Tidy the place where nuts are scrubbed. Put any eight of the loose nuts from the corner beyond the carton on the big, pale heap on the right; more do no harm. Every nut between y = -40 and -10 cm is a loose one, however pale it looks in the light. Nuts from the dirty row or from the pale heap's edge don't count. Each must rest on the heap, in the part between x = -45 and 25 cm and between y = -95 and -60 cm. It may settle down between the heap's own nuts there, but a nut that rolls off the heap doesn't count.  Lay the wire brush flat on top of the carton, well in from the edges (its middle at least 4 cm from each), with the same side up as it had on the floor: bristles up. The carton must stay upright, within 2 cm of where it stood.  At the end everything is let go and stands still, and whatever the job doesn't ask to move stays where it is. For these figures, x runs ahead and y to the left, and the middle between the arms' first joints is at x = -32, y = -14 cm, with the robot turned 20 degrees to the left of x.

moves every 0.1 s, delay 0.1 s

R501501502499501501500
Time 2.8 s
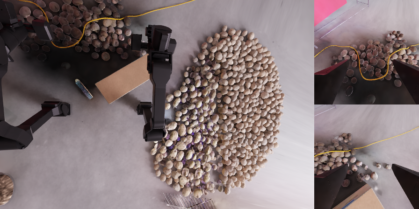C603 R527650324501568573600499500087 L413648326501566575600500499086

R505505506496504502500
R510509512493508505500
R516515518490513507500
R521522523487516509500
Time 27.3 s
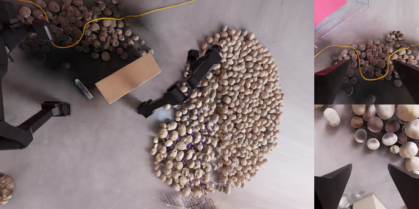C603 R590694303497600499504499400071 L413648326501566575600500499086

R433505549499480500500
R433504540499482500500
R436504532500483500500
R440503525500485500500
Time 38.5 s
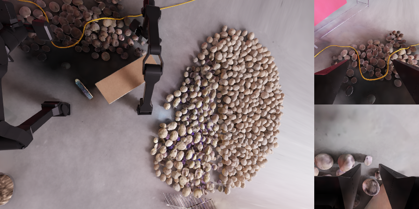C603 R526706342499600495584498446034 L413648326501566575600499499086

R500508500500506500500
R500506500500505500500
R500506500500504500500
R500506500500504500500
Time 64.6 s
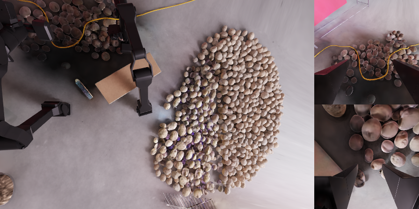C603 R500699334501600496498504600044 L413648326501566575600499499086

R500513500500497499500
R500512499500497499500
R500511500500497500500
R500511500
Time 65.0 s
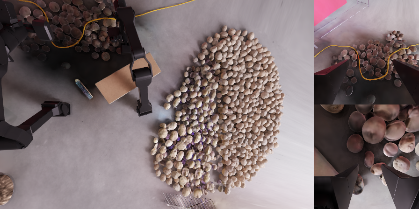C603 R499704334502600496494505600045 L413648326501566575600499499086

R499509500500498500500
R500508499
R500508499500498500500
R500507500
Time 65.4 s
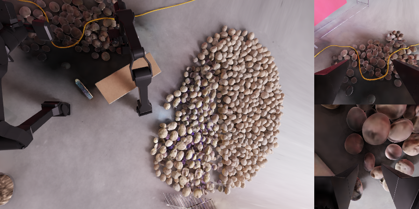C603 R499707334502600496492505600045 L413648326501566575600499499086

R500505500
R500504500500499500500
R500505499
R500506500
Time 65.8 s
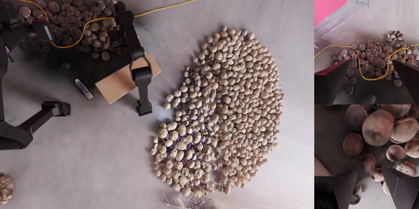C603 R499709334502600496491504599045 L413648326501566575600499499086

R500505500500499500500
R501505500500498500500
R500505499
R500505499
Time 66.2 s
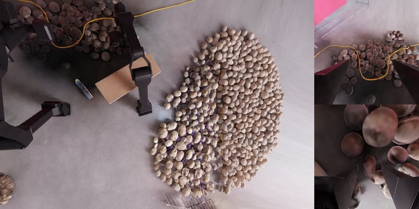C603 R499711334502600496489504599045 L413648326501566575600499499086

R500505499500499500500
R500505499
R500504500500499499500
R499505500500498499500
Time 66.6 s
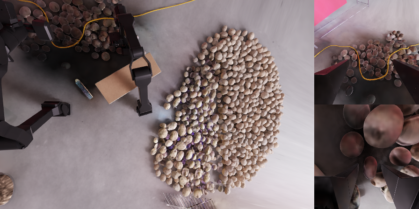C603 R499713334502600496488504599045 L413648326501566575600499499086

R500503500
hold
hold
hold
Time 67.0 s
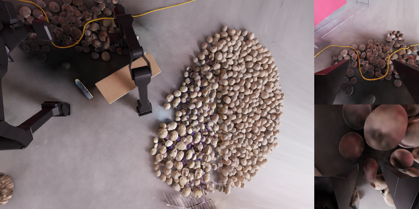C603 R499714334502600496486504599045 L413648326501566575600499499086

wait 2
R500500500500500500462
R499501500500500500462
R500500500500500500476
R500500500500500500491
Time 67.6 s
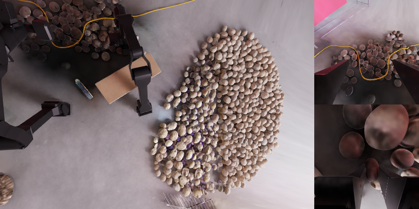C603 R499714334502600496486504599017 L413648326501566575600499499086

R500501500500500500491
R500500500500500500491
R502488501499501500490
R503476503500502500490
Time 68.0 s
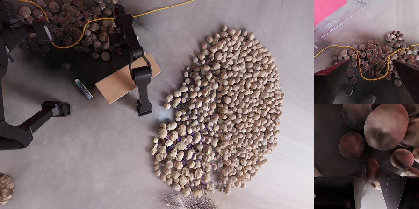C603 R499713334502600496486504599017 L413648326501566575600499499086

R510461508501505501490
R518455510500508501490
R527454509502511501490
R532456504502512500490
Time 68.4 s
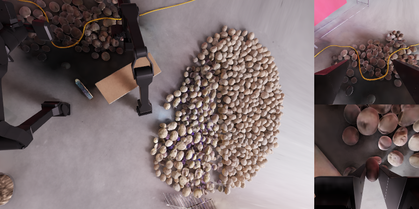C603 R505698337501600496494504600017 L413648326501566575600499499086

R534459496504513501490
R536460488504514501490
R535463479505514501490
R533464476507513501490
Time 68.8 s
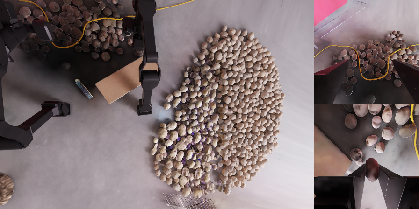C603 R518682335500600501513499599017 L413648326501566575600499499086

R531465472509513501490
R530465470510513501490
R528465468511514500490
R527465467511514500490
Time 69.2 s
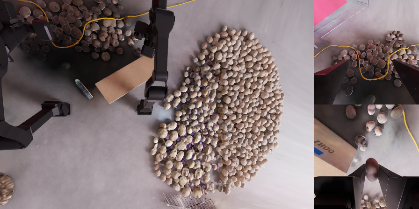C603 R530668324501599513531487594017 L413648326501566575600499499086

R526467467512514500490
R524468466512514500490
R524469465512514499490
R523468465512514498490
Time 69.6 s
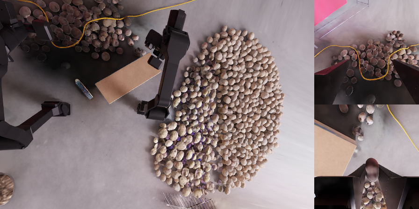C603 R541655311506596529548472583017 L413648326501566575600499499086

R519473469511513498490
R516476473509511498490
R509488485505506499490
R503495495
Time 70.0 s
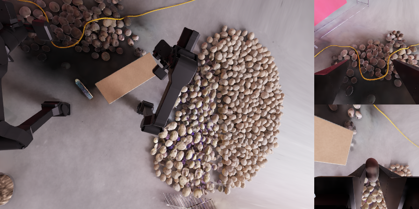C603 R548645300514591540560460569017 L413648326501566575600499499086

hold
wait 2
R501501500500502501490
R508504499499506502490
R518509497498512504490
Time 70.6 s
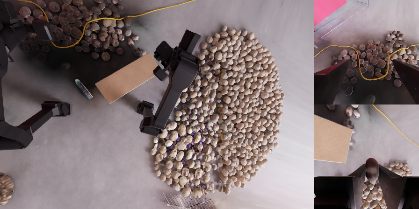C603 R549645300515590540562460567017 L413648326501566575600499499086

R528514495498519505490
R536519491498525506490
R544524485498530507490
R548528478498534509490
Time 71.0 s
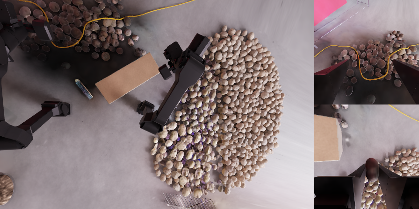C603 R560651297519593533581467548017 L413648326501566575600499499086

R551530471499539510490
R552532463499542510490
R551535455499545510490
R547538446500547511490
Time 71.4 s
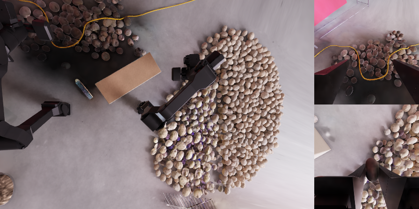C603 R581663285521596519598479498017 L413648326501566575600499499086

R542539438501548510490
R534539433501549510490
R525539430501549510490
R515538429502548510490
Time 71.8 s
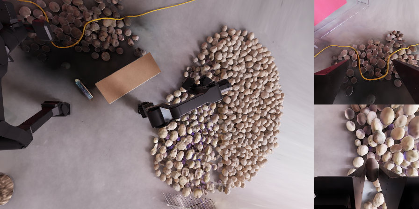C603 R596678260516599506576491436017 L413648326501566575600499499086

R507537430502546509490
R498535433502544508490
R492532439502542507490
R486529445502539507490
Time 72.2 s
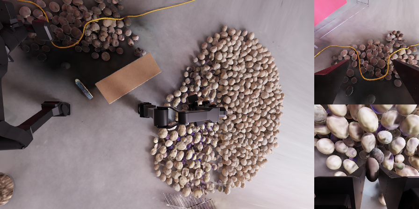C603 R598692233506600500523499403017 L413648326501566575600499499086

R484525453502534506490
R483521462501529505490
R484517471501523504490
R487512480501517503490
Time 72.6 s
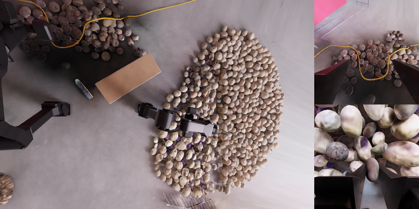C603 R592702216498600501478501402017 L413648326501566575600499499086

R492507488501510502490
R497504496500504501490
hold
hold
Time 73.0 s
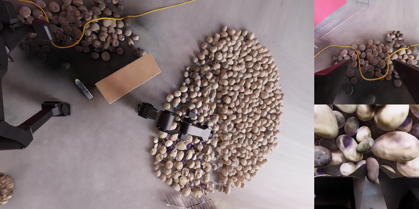C603 R590704212496600502466501406017 L413648326501566575600499499086

hold
hold
hold
R500500500500500500540
R500499500500500499540
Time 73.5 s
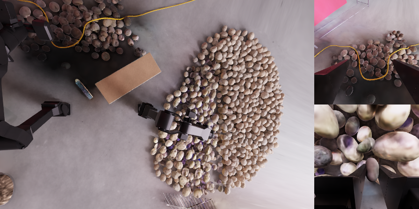C603 R590704212496600502466501406020 L413648326501566575600499499086

R500499500500500499536
R499500499500500500515
hold
hold
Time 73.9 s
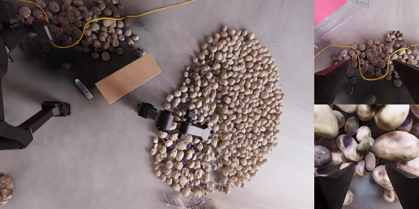C603 R590704212497600502466501406061 L413648326501566575600499499086

hold
R500492502
R499484504500499500500
R498475511500500499500
R495471518500502498500
R494474520500502497500
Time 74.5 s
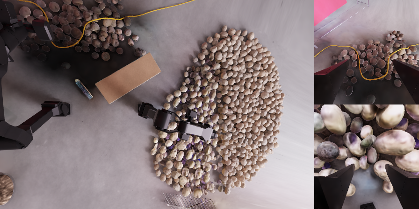C603 R589697215497600502466500406061 L413648326501566575600499499086

R494479519500502497500
R497489511
R499496503
hold
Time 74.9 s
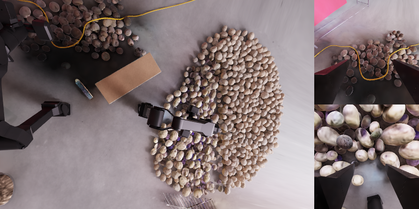C603 R587691220500600501464501407061 L413648326501566575600499499086

hold
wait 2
R501500502
R504500506500497499500
R508500512500494499500
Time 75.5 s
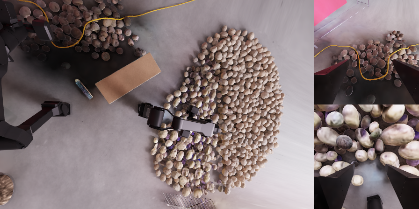C603 R587691221500600501465501407061 L413648326501566575600499499086

R512499519500490500500
R514499527499487500500
R515499534499485499500
R515500541500483499500
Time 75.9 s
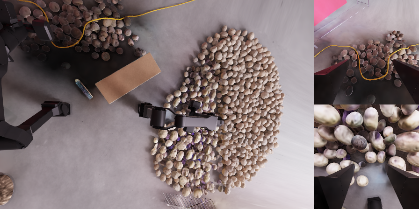C603 R592690229501600501479501402061 L413648326501566575600499499086

R514500547500481499500
R512500555500479499500
R508500561500477499500
R503501567500476499500
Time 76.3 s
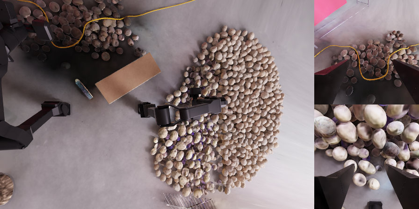C603 R597690249502600501507501400061 L413648326501566575600499499086

R496501572500474499500
R488501576500473498500
R480502578500473498500
R470503579500472499500
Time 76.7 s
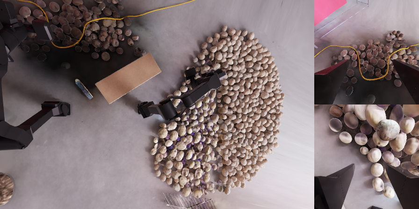C603 R594691278503600502542501409061 L413648326501566575600499499086

R461503577501472499500
R452503574501472499500
R443504569501473499500
R437505563501473499500
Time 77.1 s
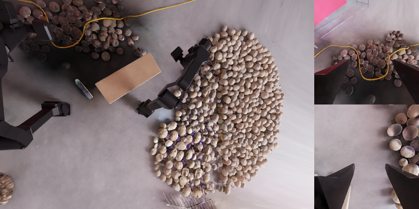C603 R577692308503600505574501432061 L413648326501566575600499499086

R431505556501474499500
R428505548501475499500
R426505540501476499500
R427505532501477499500
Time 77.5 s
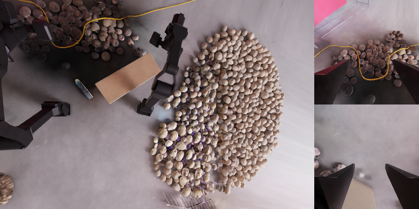C603 R549694329502600507593501464061 L413648326501566575600499499086

R430505524501480499500
R435504518501482500500
R442504512501484500500
R450504507501486500500
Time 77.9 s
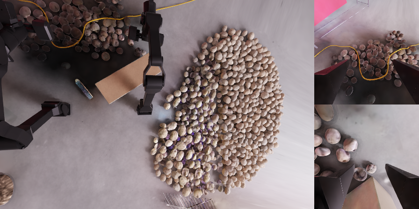C603 R522696338500600509600500491061 L413648326501566575600499499086

R459503504500489499500
R471503502500492500500
R484501501500496500500
R494501500
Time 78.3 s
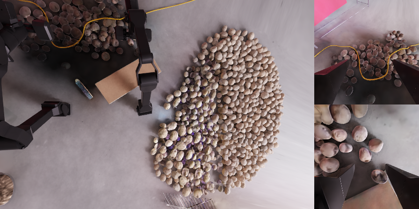C603 R508697339499600509600500505061 L413648326501566575600499499086

hold
hold
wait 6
R499509503
R497532508
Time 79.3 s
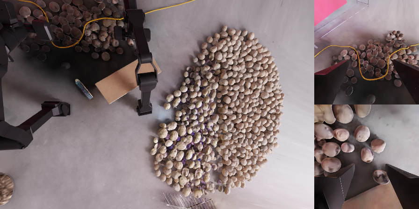C603 R507698339499600509600500505061 L413648326501566575600499499086

R495550509
R496545506
R498520502
R500504501
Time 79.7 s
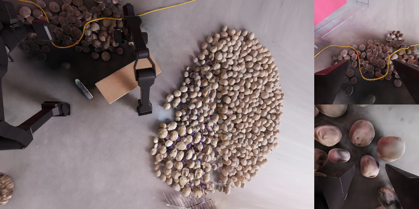C603 R506713342499600508600500505061 L413648326501566575600499499086

hold
hold
hold
hold
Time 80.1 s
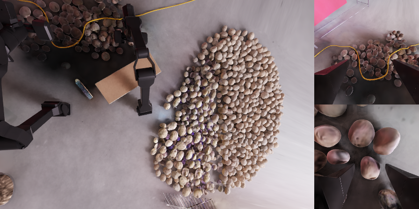C603 R506714342499600509600500505061 L413648326501566575600499499086

R500499501501500500460
R500500500500500500460
R500500500500500500469
R500500500500500500484
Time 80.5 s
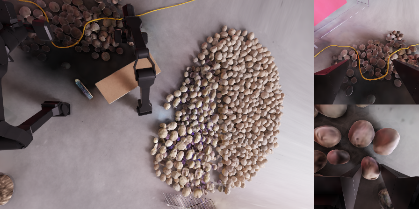C603 R506714342499600509600500505032 L413648326501566575600499499086

R500500500500500500484
R500500500500500500484
R505488502
R509477503
R524465504500501499490
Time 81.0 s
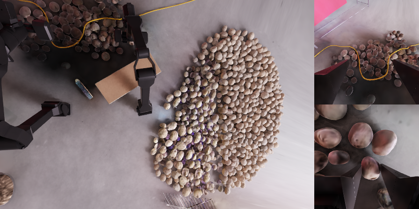C603 R507711342499600509600500505032 L413648326501566575600499499086

R536460504501501499490
R544460495
R544463486502501499490
R540465477502499498490
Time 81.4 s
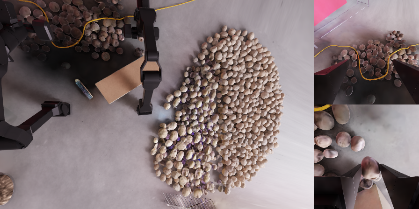C603 R521696342501599510600499503032 L413648326501566575600499499086

R538466472502498498490
R536466467503497498490
R533466465504497497490
R530467463505498497490
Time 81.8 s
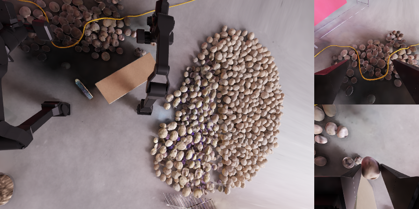C603 R536682331503599514600497506032 L413648326501566575600499499086

R529467461506498496490
R528467460506498495490
R528467459507499495490
R526467458507500494490
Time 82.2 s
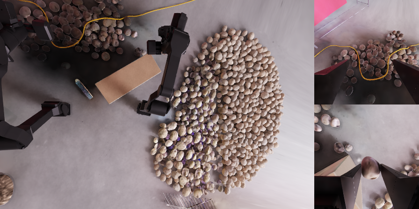C603 R548668316507597523599491508032 L413648326501566575600499499086

R526467457507501493490
R523467457507502492490
R523467457507504492490
R523467457506507491490
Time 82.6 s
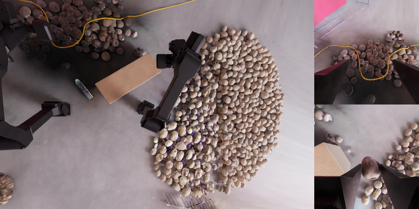C603 R558655299517593532598481504032 L413648326501566575600499499086

R522467456505508491490
R520471460504509492490
R516475466503509493490
R508486482502505496490
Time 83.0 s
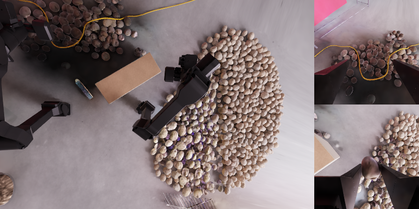C603 R567643283531588535595470491032 L413648326501566575600499499086

R503495494
hold
hold
hold
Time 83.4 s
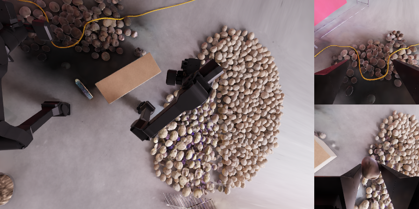C603 R568641280534587536594468488032 L413648326501566575600499499086

hold
R502501500
R509504498499503501490
R519510494497508502490
R529515489496512504490
R537521484496515505490
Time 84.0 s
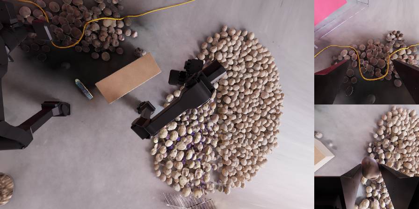C603 R573643278534588531594470483032 L413648326501566575600499499086

R543525476496519506490
R546530468495521508490
R548534459495523509490
R546538449496525510490
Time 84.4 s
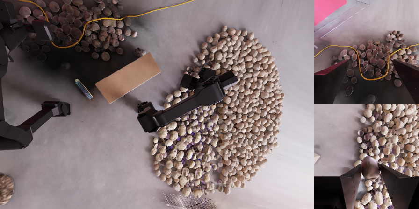C603 R590654268532593516589477460032 L413648326501566575600499499086

R542541440497526511490
R535543432498526511490
R526545427498526511490
R516546425499526511490
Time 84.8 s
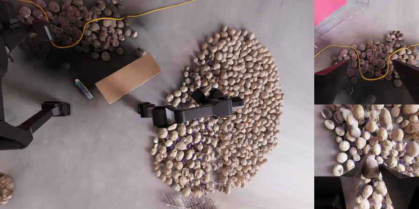C603 R606670244521598503571487431032 L413648326501566575600499499086

R507545425500526511490
R498543428502524510490
R491541434502522509490
R486536442502520508490
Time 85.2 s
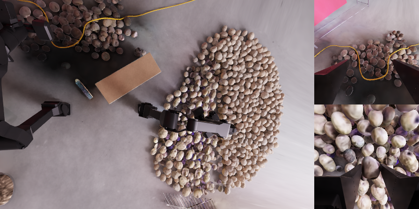C603 R608688215506600499545496411032 L413648326501566575600499499086

R484531451502517507490
R483525461503514506490
R486519473502510504490
R491511485501506502490
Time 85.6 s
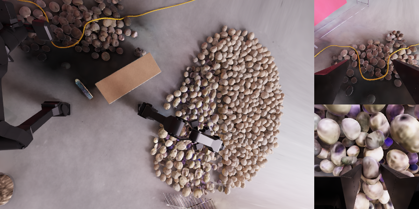C603 R602699197498600502524503403032 L413648326501566575600499499086

R495506493
R498502497
R500501500
hold
